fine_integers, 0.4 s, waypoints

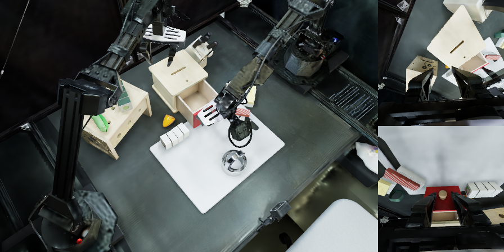R 29 -40 62, 30 -2 -95, 7 100 0, 38. L 228 11 183, 0 5 -100, -74 -67 -3, 47. Camera -305 331 833, 39 -33 -86, -63 -77 0
2938,-4030,6219,987,28345,-92,3847,22778,1089,18325,-28322,12573,343,4683

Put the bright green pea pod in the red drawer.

-1204,-10484,11738,847,29360,907,3966,20658,8277,21039,-21144,20011,-86,4769
